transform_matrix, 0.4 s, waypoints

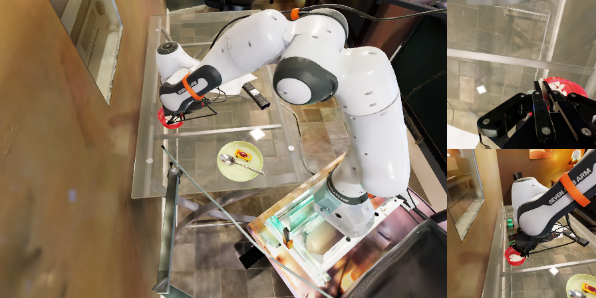R 594 300 83, 3 0 -100, 33 94 1, 9. Camera -49 527 898, 44 -29 -85, -56 -83 0
matrix: -0.943 0.331 0.030 0.594 0.331 0.944 -0.001 0.300 -0.029 0.009 -1.000 0.083; gripper: 0.009

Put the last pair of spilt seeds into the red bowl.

matrix: -0.948 0.319 -0.002 0.650 0.319 0.948 -0.002 0.316 0.001 -0.003 -1.000 0.062; gripper: 0.008
